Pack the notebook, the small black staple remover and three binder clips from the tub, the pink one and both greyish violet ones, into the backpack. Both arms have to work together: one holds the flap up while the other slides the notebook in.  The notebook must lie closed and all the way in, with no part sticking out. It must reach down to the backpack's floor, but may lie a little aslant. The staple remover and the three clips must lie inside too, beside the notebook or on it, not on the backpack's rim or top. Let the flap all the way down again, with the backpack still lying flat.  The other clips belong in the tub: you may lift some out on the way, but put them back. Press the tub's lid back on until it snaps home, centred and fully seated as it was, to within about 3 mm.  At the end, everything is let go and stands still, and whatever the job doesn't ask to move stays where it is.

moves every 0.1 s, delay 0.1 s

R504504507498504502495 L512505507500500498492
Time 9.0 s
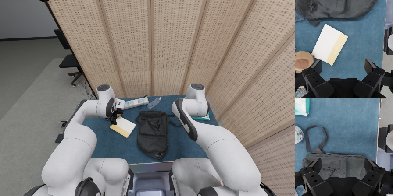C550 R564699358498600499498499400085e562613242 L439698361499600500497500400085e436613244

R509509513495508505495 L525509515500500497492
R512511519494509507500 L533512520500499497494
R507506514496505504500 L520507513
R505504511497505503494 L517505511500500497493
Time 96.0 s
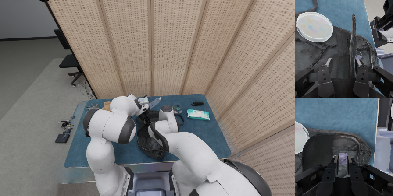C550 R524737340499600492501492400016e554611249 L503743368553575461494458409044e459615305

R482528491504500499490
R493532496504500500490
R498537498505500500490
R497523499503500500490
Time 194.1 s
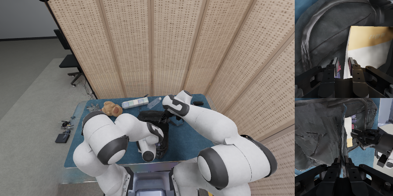C550 R521718363450585485482473406006e567607268 L502765339506585552509447585019e457610293

L500499496496501500481
L500499499499500500481
L500499500500500500484
L501499500500500500493
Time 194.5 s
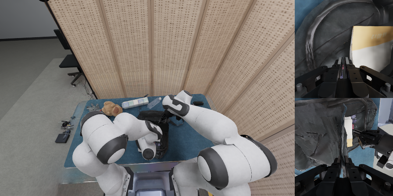C550 R521718363450585485482473406006e567607268 L502765338506587550509450586001e456610293

hold
hold
hold
hold
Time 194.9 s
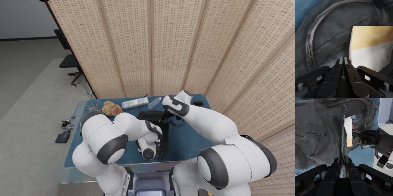C550 R521718363450585485482473406006e567607268 L502764338506587550509450586001e456610293

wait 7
L499505500
L498511500
L499512503501500500499
L501510507503500500499
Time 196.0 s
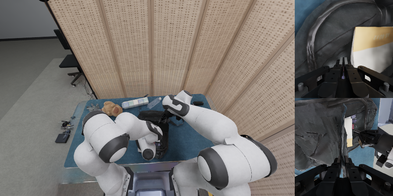C550 R521718363450585485482473406006e567607268 L502768338505587550509450586001e458611295

L503504511505500499499
L502504513506500499499
L502505515508500499499
L502505516509500499499
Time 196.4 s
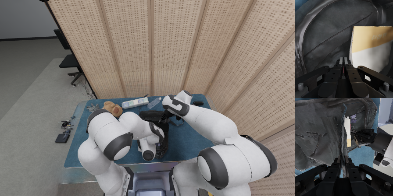C550 R521718363450585485482473406006e567607268 L503768344507582557509442581001e461613297

L502505516509500499499
L502506517508500499499
L502505516507500499499
L502504513506500499499
